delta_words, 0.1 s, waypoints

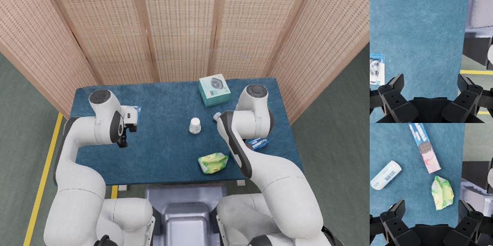R 226 914 430, -1 100 0, 3 0 -100, 85. L -283 905 413, 0 100 2, 7 2 -100, 85. Camera 1218, -1 88 47, 100 2 0

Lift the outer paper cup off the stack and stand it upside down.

R left 50 down 10 away 40 L right 4 down 10 away 4 tipnear 8 ccw 8 tipright 8
